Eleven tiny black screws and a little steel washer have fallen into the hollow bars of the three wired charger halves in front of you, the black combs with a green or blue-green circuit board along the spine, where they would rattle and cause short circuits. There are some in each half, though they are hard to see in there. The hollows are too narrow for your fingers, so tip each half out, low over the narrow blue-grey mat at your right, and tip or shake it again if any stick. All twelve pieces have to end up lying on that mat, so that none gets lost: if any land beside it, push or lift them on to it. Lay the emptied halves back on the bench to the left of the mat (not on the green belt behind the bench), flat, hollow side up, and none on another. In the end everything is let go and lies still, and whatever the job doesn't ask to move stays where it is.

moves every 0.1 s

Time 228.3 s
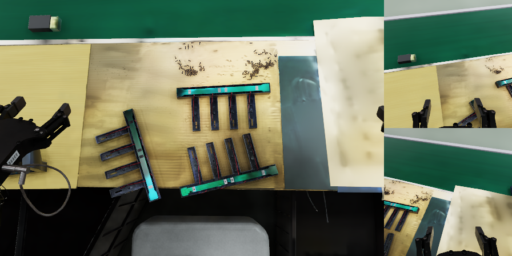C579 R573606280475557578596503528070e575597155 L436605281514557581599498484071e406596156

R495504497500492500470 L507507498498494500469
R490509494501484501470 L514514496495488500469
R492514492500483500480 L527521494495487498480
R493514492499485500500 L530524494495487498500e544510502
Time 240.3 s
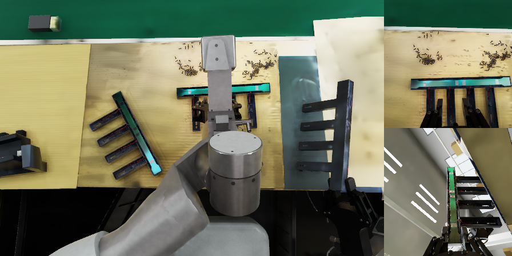C579 R560633253475473593443582509023e594585148 L504641291497582557600500505031e444586206

hold
L498508502
L498515503
L497514502
L499511502
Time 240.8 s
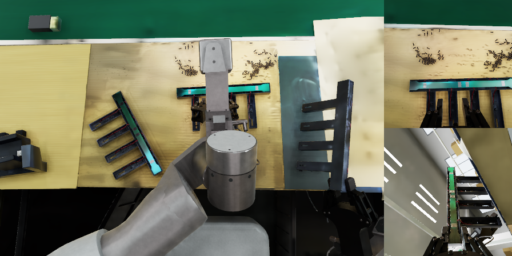C579 R560633253475473593443582509023e594585148 L503646292497582557600500505031e444585206

L500510502e498495506
L501509502e497495507
L499506504
L499505502
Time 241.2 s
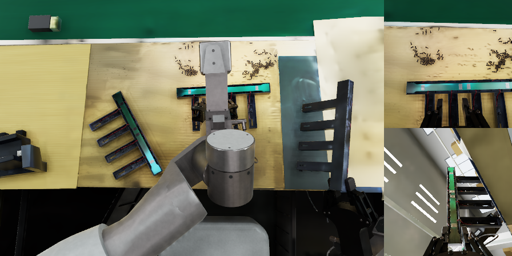C579 R560633253475473593443582509023e594585148 L503649293497582557600500505031e444584208

L500505500
L501506501
L501507501
L502504500500501500469e499496505
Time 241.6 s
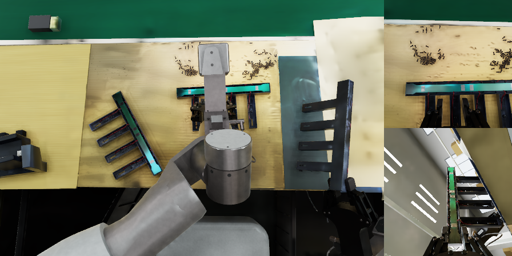C579 R560633253475473593443582509023e594585148 L503651293497582557600500505025e444584208

L502501500500501500469e498496505
L500499502501501501481
L500499501500500500484
L501500500500500500484
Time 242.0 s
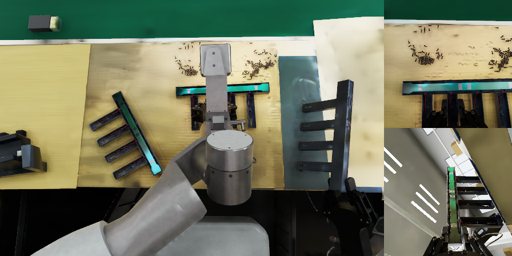C579 R560633253475473593443582509023e594585148 L503651293497582557600500504017e443583209

L501500501500500500484
hold
hold
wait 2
R495497501499500492490 L496491500500502499490
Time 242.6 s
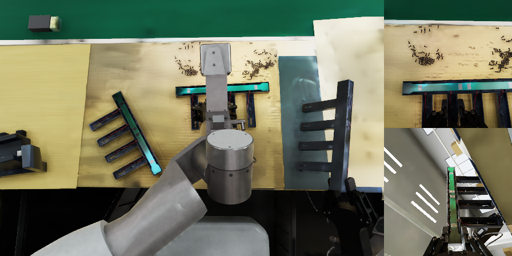C579 R559634253475474593445583509023e594585147 L503651294498582557600500504017e442583209

R490493501498501484490 L491482500500505500490
R488490500498500481490e507489481 L486484501500511500490
R486491500498499482490e504491479 L486489501501517500490
R489491500498501483490 L483493501501519500490
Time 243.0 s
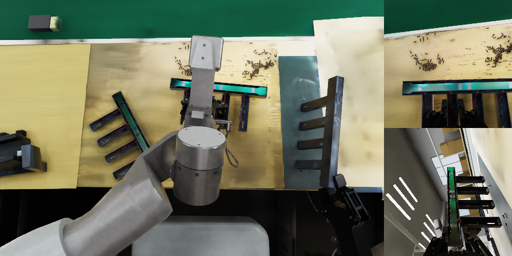C579 R554631255470486594469595505023e597581142 L499646294509582556599499485017e430582210

R487491500498500482490 L483494500500519500490
R486488501498499481490 L481495501501518501490
R484485502498498482490e511486494 L480496501501518501490
R483483503499496482490e512486498 L479498500500519501490
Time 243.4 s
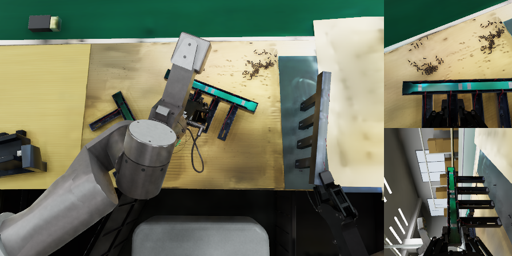C579 R548627256466499594497600500023e602576140 L493644293525582551591499458017e415578211

R484483504499495482490 L477498501501519501490
R484486505499493483490 L477500501501519501490
R482488506500492484490 L478502501500519502490
R482493507501490483490 L479503501500518502490
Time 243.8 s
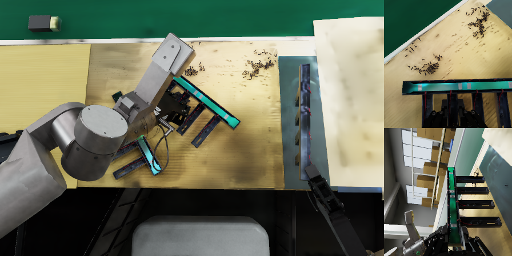C579 R541624258458511590522597498023e607570144 L487644293539582542575499433017e403569214

R483496508502489484490 L479504502500518501490
R484499509502489484490 L479506502500518501490
R484500509502489485490 L480507503501518501490
R484500509503489485490 L482510502501513501490
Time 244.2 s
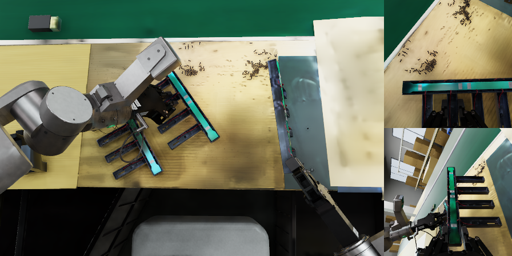C579 R535625261448522583544590504023e610568151 L481646293549581531554499416017e399561216

R485502508504489485490 L482514502500508502490
R486502507504489485490 L488513501499503501490
R488504508504489485490 L494511501
R489504508506489485490e497505511 L500506499500500500514
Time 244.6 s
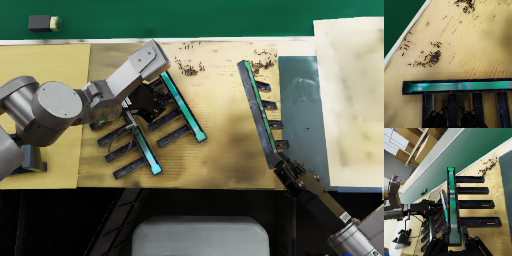C579 R529627263441531574562577517023e610569157 L477650295549582529551500414017e399560216

R489505508506489486490e496506510 L500504498500500500513
R489506507506489487490 L500502499500500500510
R490506507507489486490 L500502498
R491507507508489486490 L494488496
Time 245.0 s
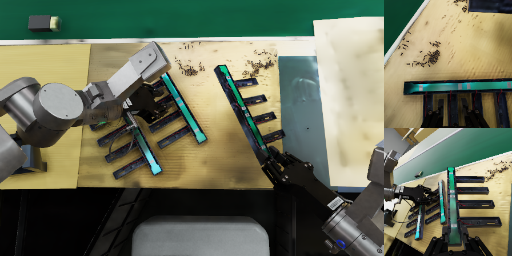C579 R525631265436538567572560534023e609571161 L477650294549582529550500414028e398560216

R491506507508489487490 L488475493
R493505506507491490490 L480468495
R494504505506493492490 L477468495
R494505504506493492490 L476471493e476489484
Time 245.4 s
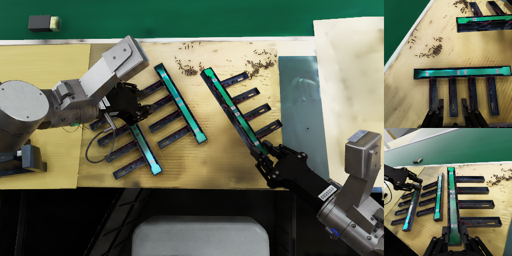C579 R523634268435543563576544548023e608572165 L469639291549582529550500414028e390555212

R495503503504495495490 L484480496e485495488
R496503503504496495490 L483482496501498499500
R496505502506495493490 L477481491501496499500
R495506502507494493490 L472477491502494499500
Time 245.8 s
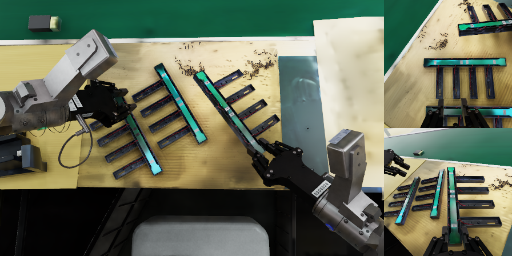C579 R522636269435545562576533556023e607573167 L461631289549581532553501416028e382552206

R496504502504496496490 L482484494501496499500
R496507502505496494490 L481484494502492498500
R496511502509495490490 L475481493504487497500
R496510501508496492490 L477484492504489497500
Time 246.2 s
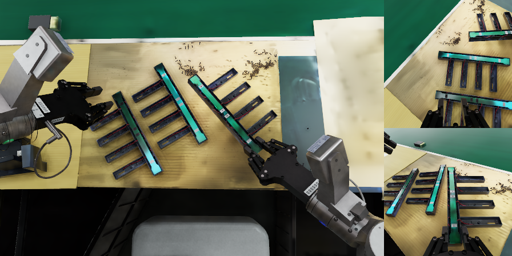C579 R521640269437547562575519563023e606575169 L452623288547578542564502424028e374549197

R497515501507497492490 L478486490504489497500
R498521502509497490490 L475482490505486496500
R497517500507498493490 L479486492503489497500
R498515500504499497490e491510497 L479487492504488497500
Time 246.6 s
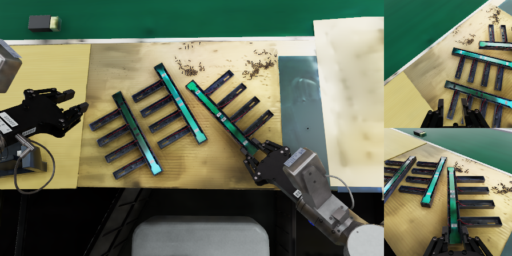C579 R520647270440547565574503567023e603578170 L443617285542573554577503436028e368546187

R499517501503499497490e490511497 L474483491505484496500
R499514498 L480489491503489498500
R498505498500500500514 L483490493504489498500
R499501498500500500512 L480487493505486496500
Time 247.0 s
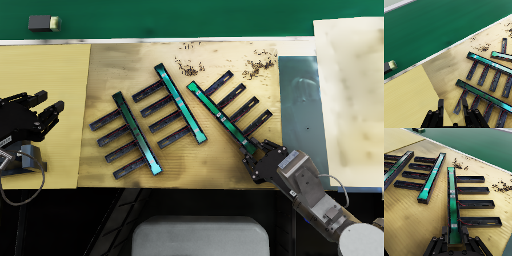C579 R520650271441547566574500567028e601580170 L435611284534567566588503453028e365543179

R499501498500500500510 L484492492503490497500
R500492498 L486493493503489497500
R499483498 L483490494505484496500
R501482500 L486493494504487497500
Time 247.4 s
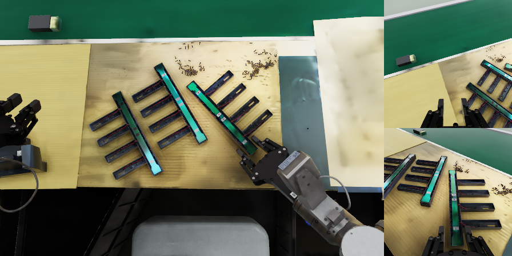C579 R520646270441547565574500567033e602579169 L428607282523561576596500471028e363541174

R501486500 L494497494502492498500
R501491500 L496499497501494499500
R501492500 L497499497501496499500
R502493500 L497499498501496499500
